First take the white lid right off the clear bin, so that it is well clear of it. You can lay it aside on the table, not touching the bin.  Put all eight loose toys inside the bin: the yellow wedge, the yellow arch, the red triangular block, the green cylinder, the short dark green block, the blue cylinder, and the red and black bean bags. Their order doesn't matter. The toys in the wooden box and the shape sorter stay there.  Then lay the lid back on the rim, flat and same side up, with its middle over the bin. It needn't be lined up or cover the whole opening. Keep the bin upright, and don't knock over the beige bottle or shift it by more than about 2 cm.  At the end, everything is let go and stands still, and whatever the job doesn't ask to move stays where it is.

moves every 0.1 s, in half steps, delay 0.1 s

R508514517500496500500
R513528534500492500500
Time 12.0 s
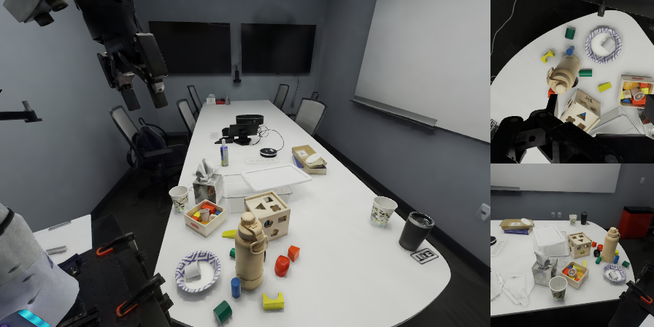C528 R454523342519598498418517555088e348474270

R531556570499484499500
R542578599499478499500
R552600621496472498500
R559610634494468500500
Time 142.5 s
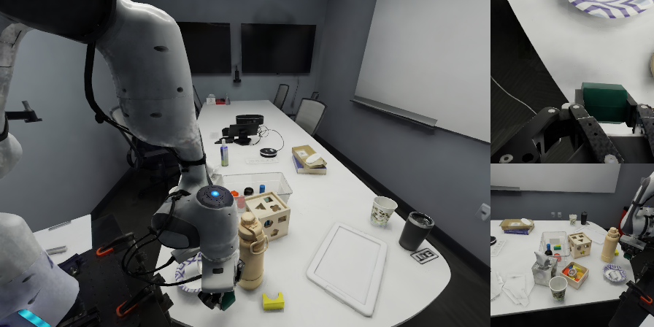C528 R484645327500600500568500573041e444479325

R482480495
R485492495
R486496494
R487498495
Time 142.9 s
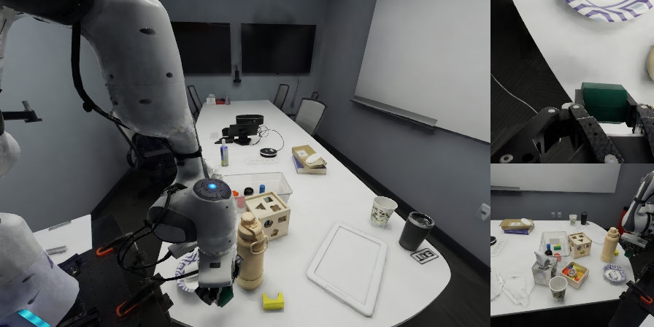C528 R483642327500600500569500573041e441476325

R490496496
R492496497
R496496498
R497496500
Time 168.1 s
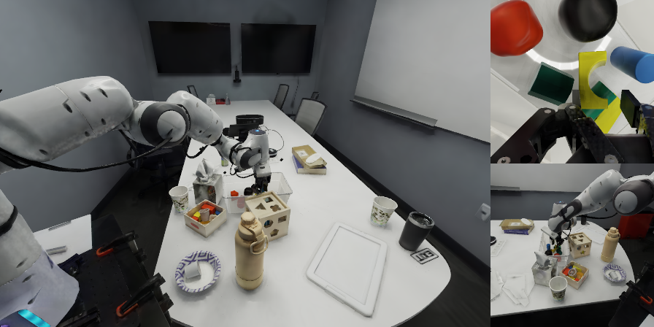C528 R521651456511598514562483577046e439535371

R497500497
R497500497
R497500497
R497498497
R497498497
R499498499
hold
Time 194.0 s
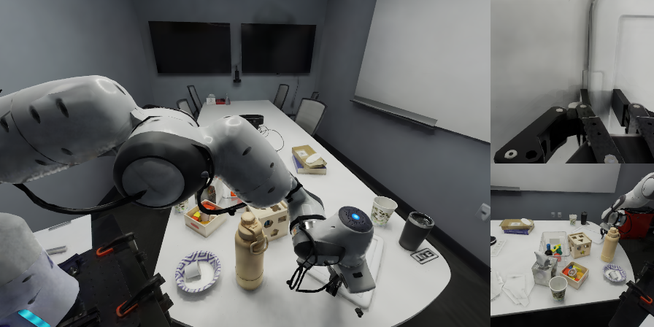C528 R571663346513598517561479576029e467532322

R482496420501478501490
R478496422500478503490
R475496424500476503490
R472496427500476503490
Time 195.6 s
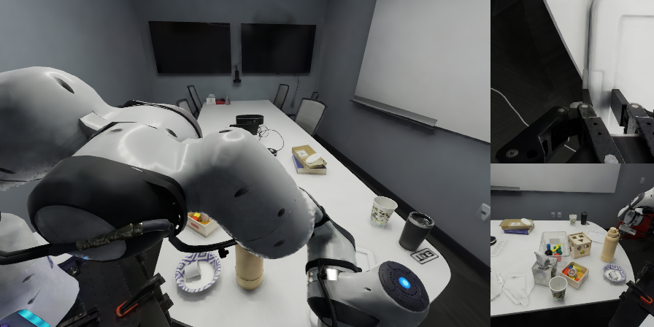C528 R568662314509598520536478591027e468528302

R479504484500492506490
R479504484500492506490
R479504484500494506490
R479504487501494504490
R479504487501494504490
R479504487501494504490
R479504487498494504490
R479504487498494504490
R479504487498494504490
R479504487498494504490
R489502494500496503520
R501502501500500500520
R501502501500500500520
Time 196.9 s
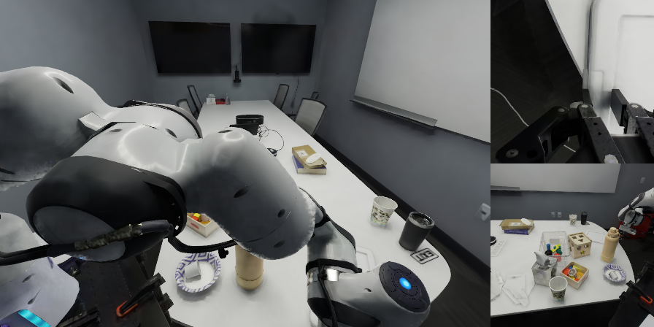C528 R567663314509598520535478591031e468528302

R504498502500500500512
R507494499506500497500
R507494499510500496500
R506498497517500495500
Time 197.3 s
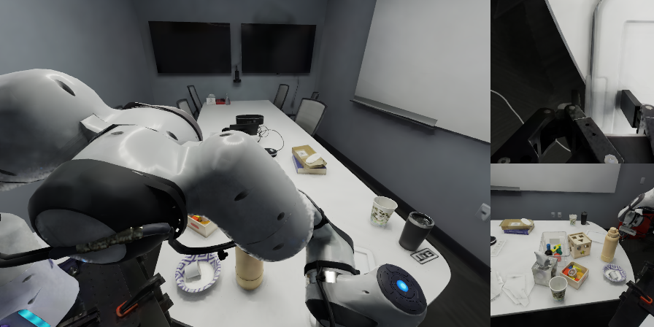C528 R566664314508598520536478591047e468528302

R504500496521500493500
R502500487519498493500
R499498482511498495500
R496498476507498496500
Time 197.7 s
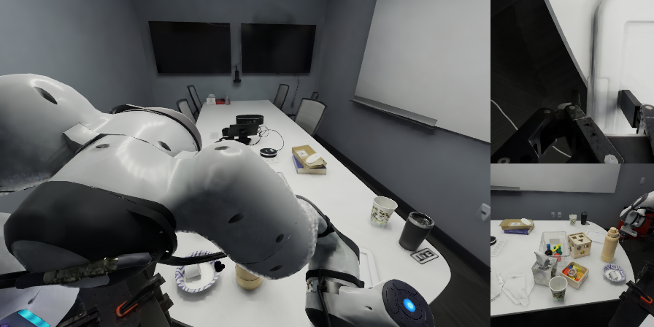C528 R566664313509596527536471589047e468529298

R495498477504498496500
R496498482
R496496484
R499496493
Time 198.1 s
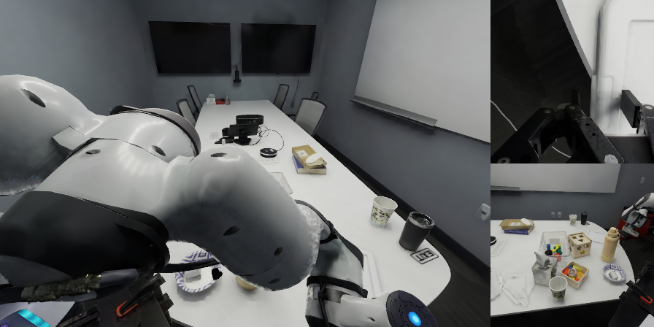C528 R566664311510595528535470589047e467529295

R500494497
R501492501
R504492507
R503492506
R503492506
R503492506
R503492506
R503492506
R504492504
R504492504
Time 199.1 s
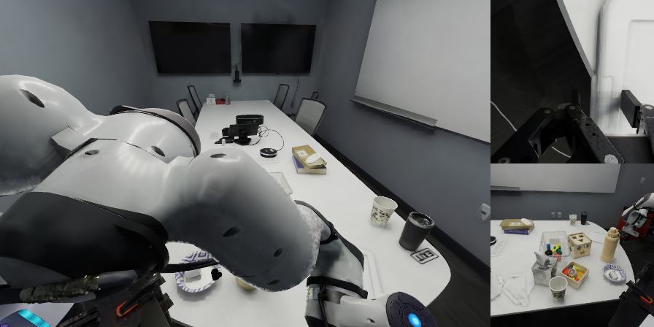C528 R566664311510595529535469589047e467529295

R503492503
R503490500
R501490499
R501490499
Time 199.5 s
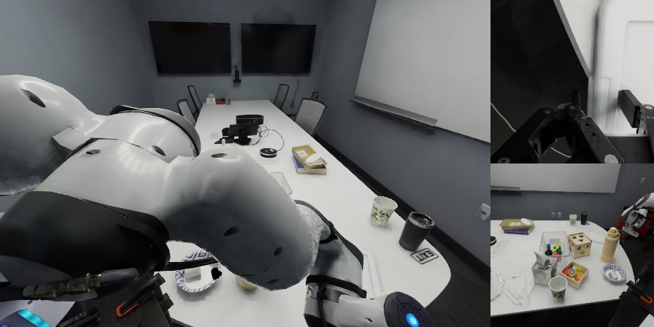C528 R566664312511595530534469589047e467529295

R503492497
R503492497
R503494497
R500496497
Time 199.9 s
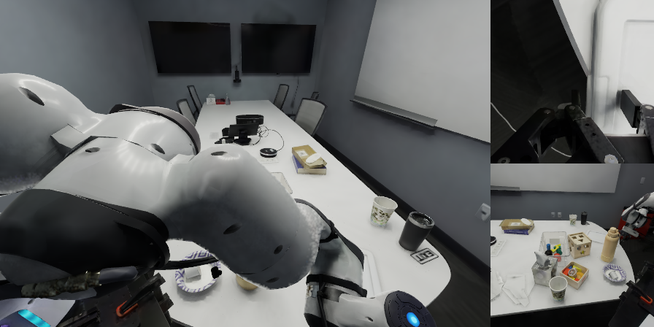C528 R566663312511595530534468589047e467529296

hold
hold
hold
hold
R501502499500502500460
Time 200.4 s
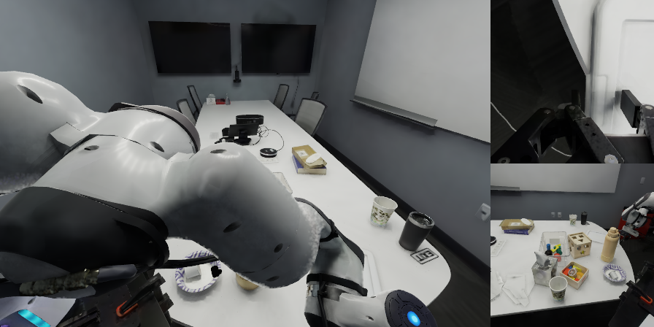C528 R566663312511595530534468589047e467528295

R504502502500502500460
R503502503500502500460
R503504503500502500467
R503504503500502500471
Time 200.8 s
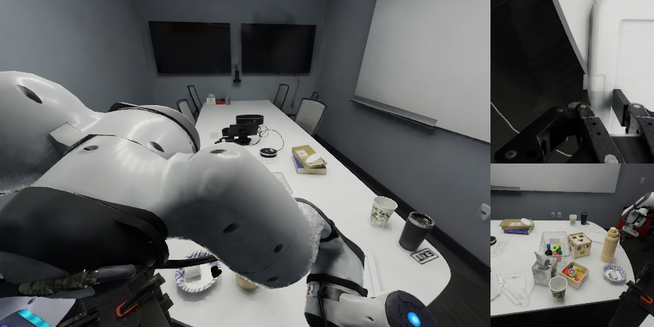C528 R566663312511595530534468588030e467528295

R503504503500502500471
R503504503500502500471
R503504503
R503504503
R503504503
R503504503
R503504503
R504504502
R504504502
R503504500
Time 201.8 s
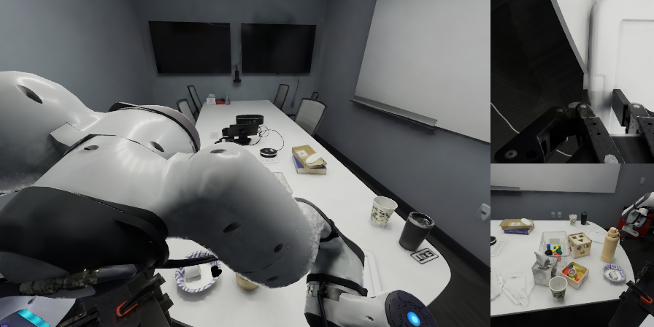C528 R566663312511595530535468588030e467528296

R503504500
R503504500
R504504499
R504488499
R504474499
R503442497
R501412499
R499396499
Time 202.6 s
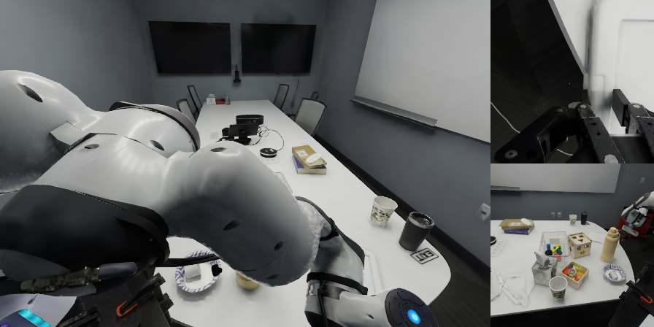C528 R567662312512595530535468588030e467527296

R489390500
R479408501500496506490
R472428502501496507490
R469452499501496507490
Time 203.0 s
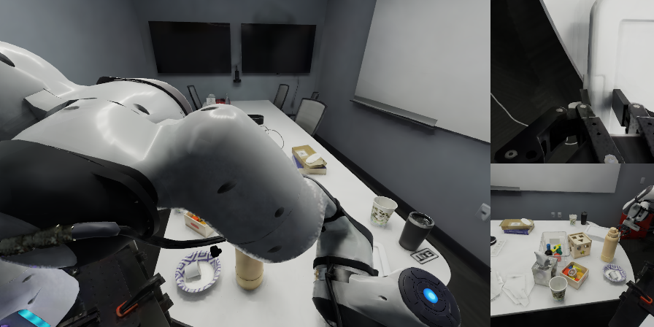C528 R571650312514595529535468588030e466520296

R470468498501498507490
R472476497501498507490
R473480495501498507490
R476478495501498507490
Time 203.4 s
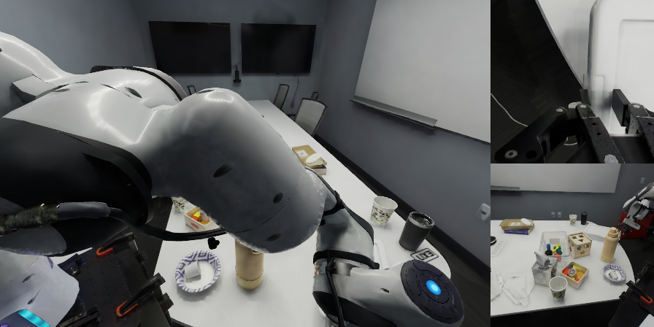C528 R570648313513595529535468588030e465517296

R478476494
R483476494
R487482495
R492490497
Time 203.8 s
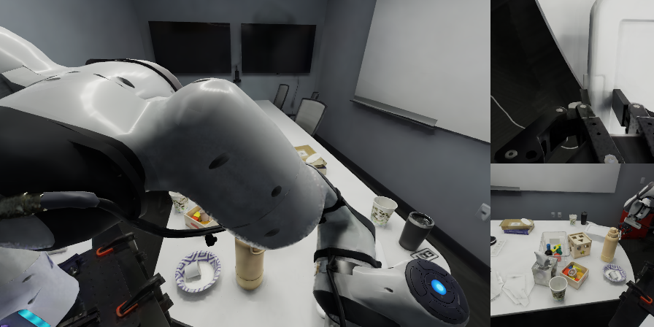C528 R568646312511595530535468588030e465515296

R494500500
R499506501
R501506501
R506504500
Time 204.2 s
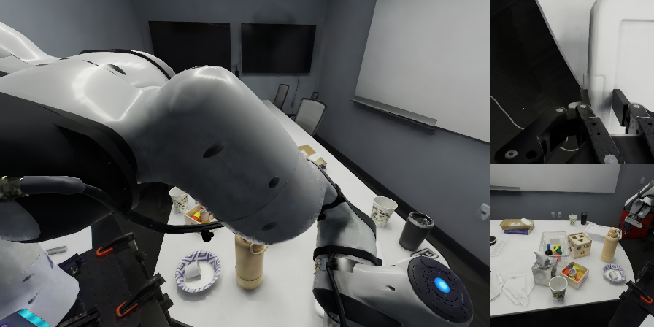C528 R566644312510595530535469588030e464513295

R508504500
R508502500
R508502500
R508502500
R508502500
R508502500
R500492520500502497490
R491480539500506497490
R474458580499510499490
R454434614499514501490
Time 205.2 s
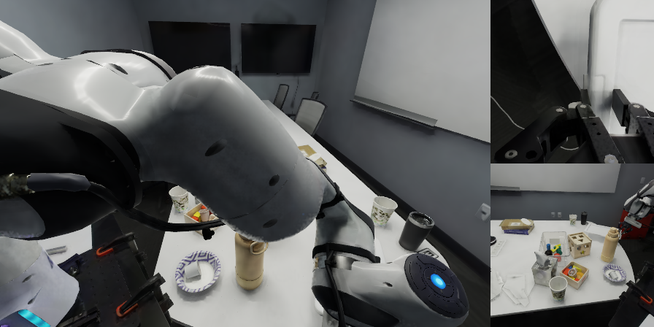C528 R567644314511595529536469588030e464512297

R433412641499518501490
R419396652497520503490
R407390652497520503490
R402390643497522503490
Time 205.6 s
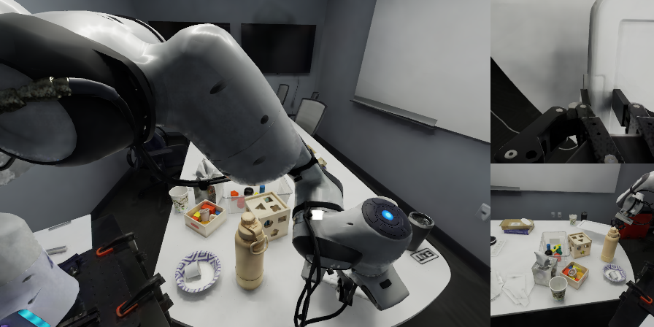C528 R562634336513595529543468585030e461502306

R402394635494522503490
R402398629494522503490
R402402629496524501490
R404404631496524501490
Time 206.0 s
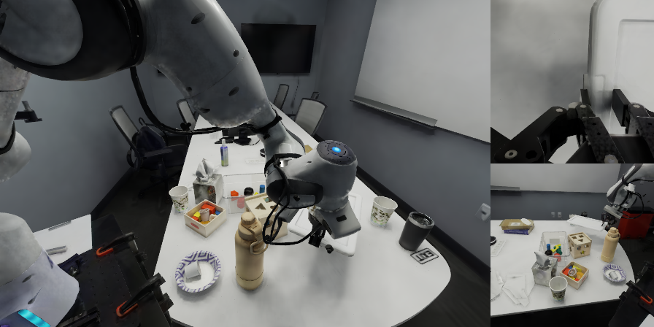C528 R552619360515595527551469580030e453488319

R401412631496524501490
R398418631497524500490
R392430631497524500490
R387440628496524498490
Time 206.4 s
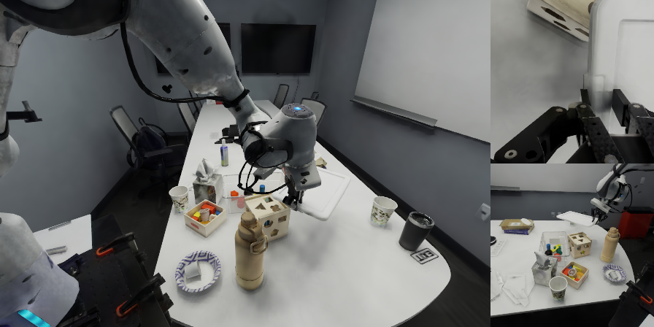C528 R540607384516595525561470574030e442479331

R381454625496524498490
R380464623496524498490
R376472622496522498490
R374478620497522497490
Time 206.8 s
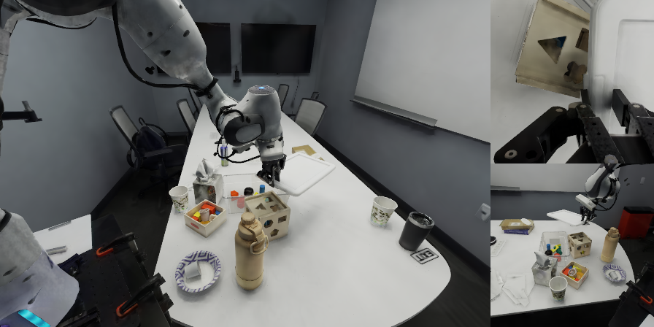C528 R523600407518596522569471566030e430474341

R374482620497522497490
R377484620499524496490
R380494620499524496490
R383502620499526496490
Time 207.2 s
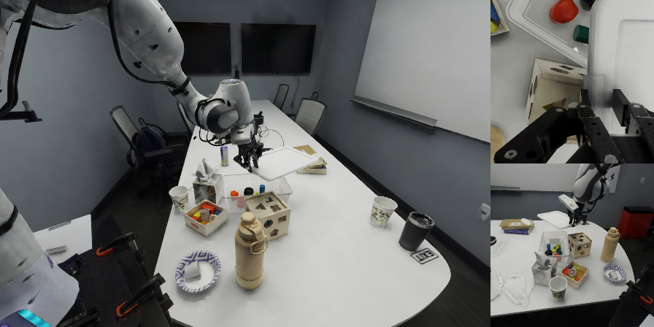C528 R502598431521596519577472557030e419473351

R400528607499524496490
R417554596497524497490
R455592565497522497490
R485620542496522496490
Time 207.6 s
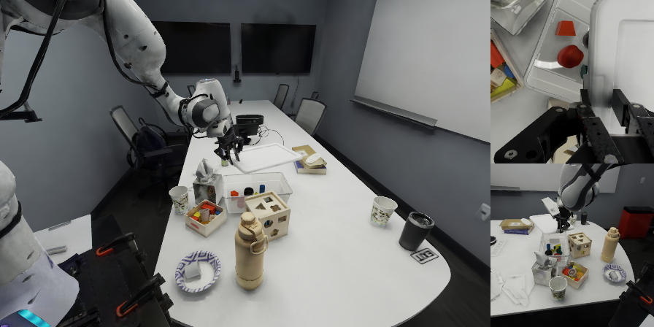C528 R485601445523596518583471548030e411475358

R511634523497518494490
R521638513499514493490
R522620512500510494490
R517600515502506496490
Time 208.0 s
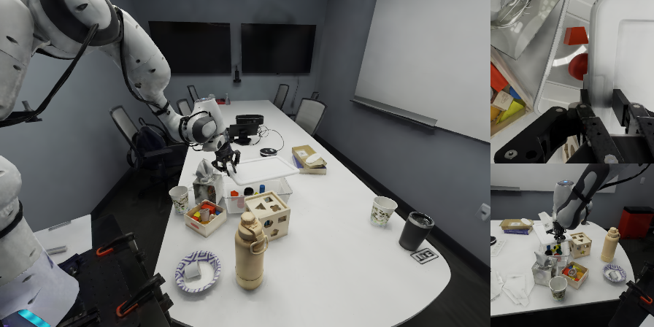C528 R483618447525596513587472540030e411484368

R514572517
R509552519
R508540517e502536523
R504534516e502532520
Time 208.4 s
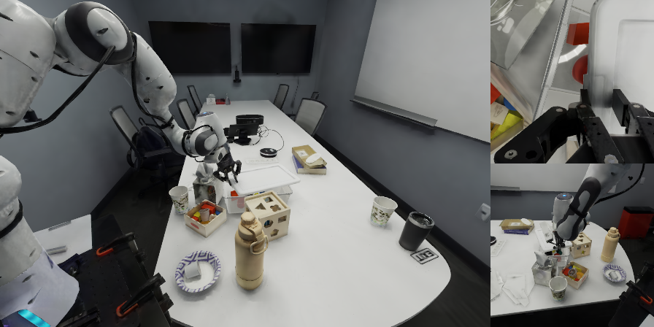C528 R485629447527596512588471538030e412492373

R503524514
R504518513
R504512510
R503510509
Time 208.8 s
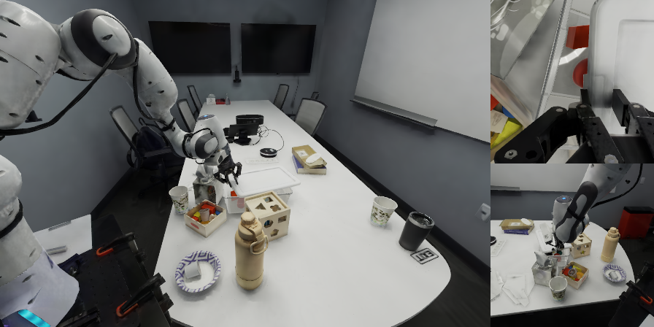C528 R485632448527596513588471536029e413494374

R501510507
R501510507
R501510507
R501508504
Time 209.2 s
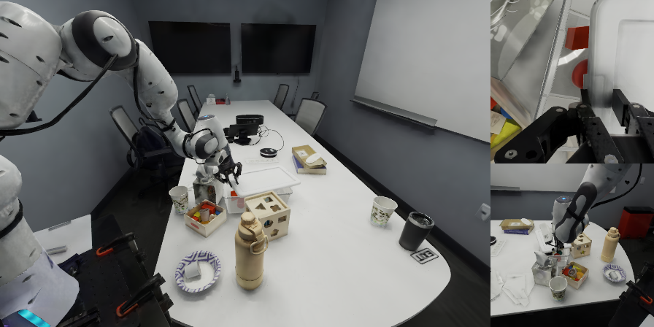C528 R485632448527595513588470537029e413495375

R500506503
hold
hold
hold
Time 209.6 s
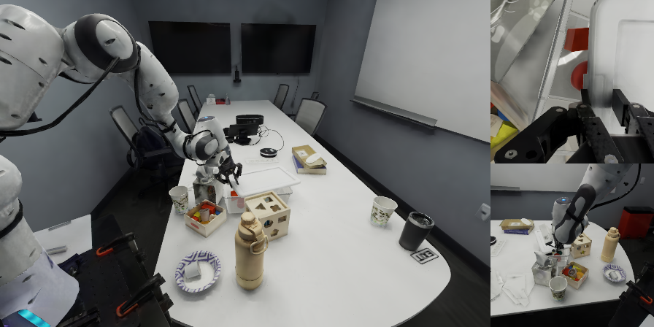C528 R486633449527595514587470538029e413496375

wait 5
R499500499500502500517
R499498499500502500517
R499498499500502500517
R499498499500502500510
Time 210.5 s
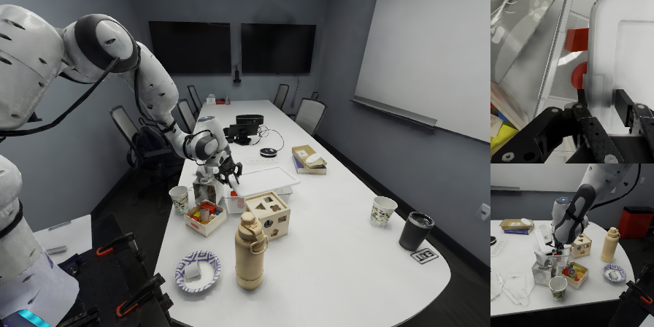C528 R485633449527595514587470538045e413496375

hold
hold
hold
hold
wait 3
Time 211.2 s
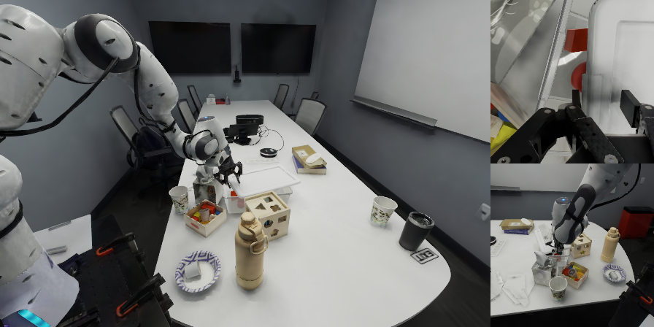C528 R485633449527595514587470538046e413496375

hold
hold
hold
hold
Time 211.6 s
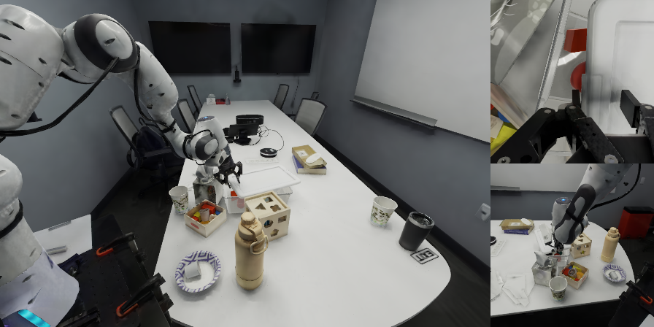C528 R485633449527595514588469537046e412496375

R499486496500500500540
R497474497500498500540
R496448496499498501540
R493426493499498501530
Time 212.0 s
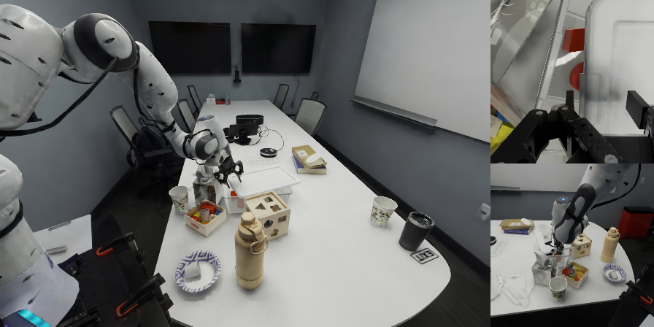C528 R486632449528595514588469537062e412495375

R483396480499498501520
R474372467499498501511
R463370450
R453376440
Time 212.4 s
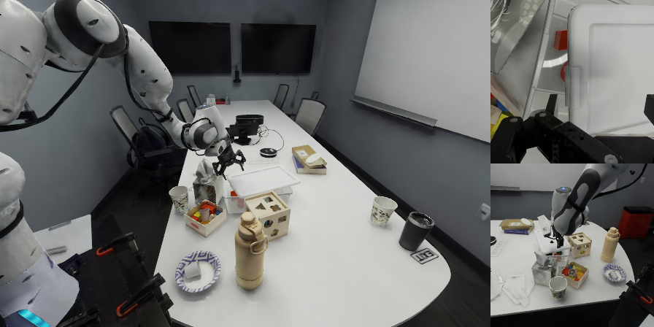C528 R486619449529595515587468536088e409488371

R452400435
R453420437
R460444447
R470458457
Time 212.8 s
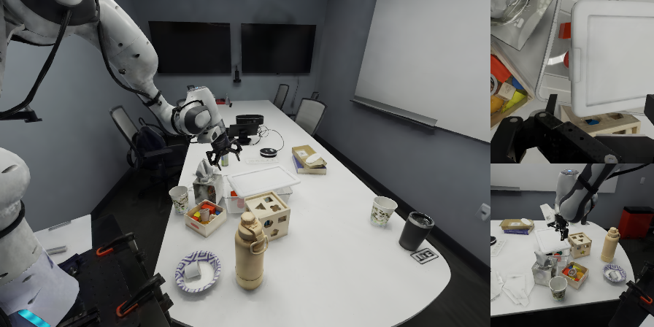C528 R481604443528595515588468537088e404476362

R479474470
R486484480
R490490487
R495492491
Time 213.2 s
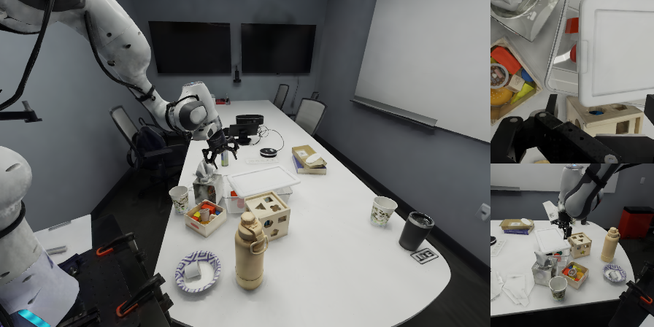C528 R479601439527595515588469537088e402472358

R496490493
R497490494
R499492496
R499494499
